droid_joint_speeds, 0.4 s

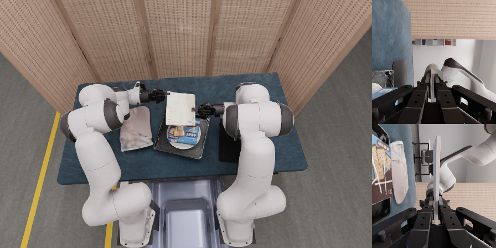R joints 7 28 -15 -127 89 82 71, 502 -56 197, 2 100 -1, 0 1 100, 6. L joints 18 40 -10 -105 -79 90 9, 605 94 196, 3 -100 1, 0 1 100, 6. Camera -126 -23 1209, 47 1 -88, -1 -100 -2

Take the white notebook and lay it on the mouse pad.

[0.00, 0.00, 0.00, 0.01, 0.00, 0.00, 0.00, 1.00, -0.02, 0.00, 0.02, 0.00, 0.00, -0.01, 0.01, 0.50]
